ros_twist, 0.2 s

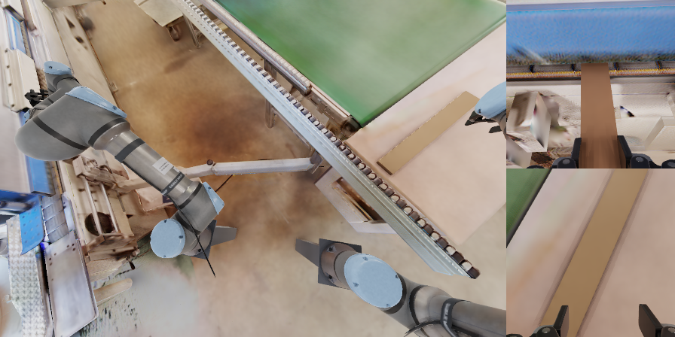R 517 -661 251, 32 -11 -94, -34 -94 0, 65. L 386 1066 138, -51 50 -70, 71 71 -1, 35. Camera 80 -4 773, 33 13 -94, 16 -98 -8

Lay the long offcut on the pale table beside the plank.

right_twist: {linear: {x: 0.000, y: 0.000, z: 0.000}, angular: {x: 0.00, y: 0.00, z: 0.00}}
right_gripper: {position: 0.066}
left_twist: {linear: {x: -0.114, y: -0.115, z: 0.002}, angular: {x: 0.00, y: 0.00, z: 0.00}}
left_gripper: {position: 0.014}
